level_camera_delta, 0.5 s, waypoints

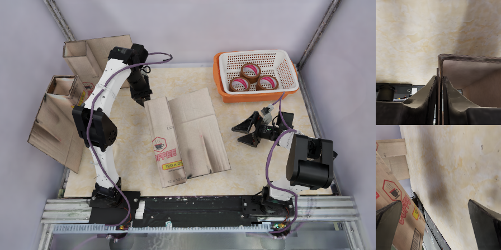R 193 883 450, -79 39 47, 40 91 -9, 87. L -187 769 528, 13 99 5, 97 -13 19, 7. Camera 961, -2 87 49, 100 3 0

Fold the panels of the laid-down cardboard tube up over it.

R500500500500500500500 L488608508468494509493
